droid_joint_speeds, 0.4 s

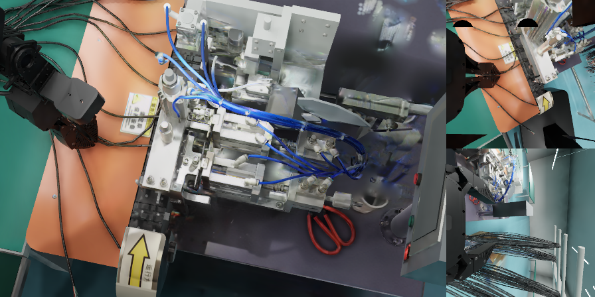R joints 74 -8 -4 -145 -6 -10 3, 271 -235 224, 96 13 -25, 13 -99 0, 108. L joints 85 109 44 -84 21 -8 -44, 368 385 17, 1 -28 -96, -99 12 -5, 3. Camera 164 41 1114, 25 13 -96, 46 -89 0

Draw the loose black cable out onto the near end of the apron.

[0.00, 0.00, 0.00, 0.00, 0.00, 0.00, 0.00, 0.00, -0.11, -0.13, 0.02, -0.01, 0.02, -0.13, -0.17, 1.00]
